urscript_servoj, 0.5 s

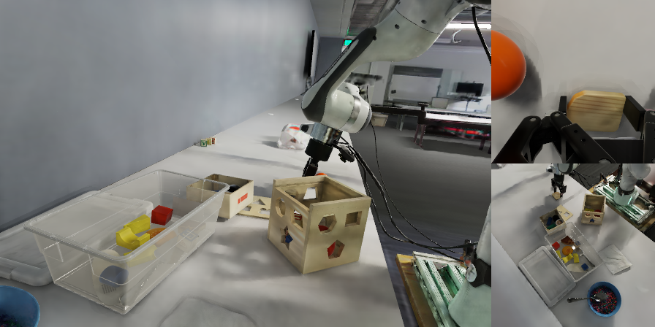R joints -25 8 -15 -139 34 150 -71, 408 -317 12, 25 10 -96, -5 99 9, 68. Camera 365 607 357, 23 -93 -29, -96 -26 8
servoj([-0.4439, 0.1406, -0.2625, -2.4207, 0.5899, 2.6237, -1.2320])
rq_move(58)

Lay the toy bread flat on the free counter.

servoj([-0.4436, 0.1279, -0.2643, -2.4285, 0.5846, 2.6180, -1.2269])
rq_move(175)
